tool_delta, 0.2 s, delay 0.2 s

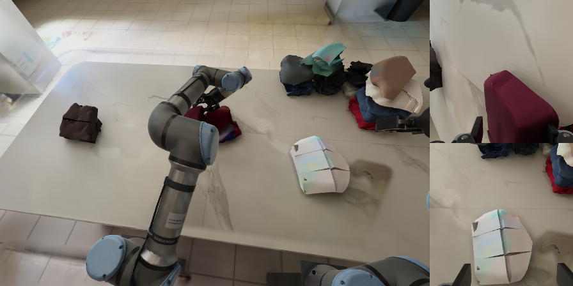R 455 440 316, 7 87 50, 99 -1 -12, 87. L -123 793 737, -78 61 -11, 61 79 7, 64. Camera 875, -3 84 54, 100 4 0

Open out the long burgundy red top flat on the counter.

L500499500500500500496
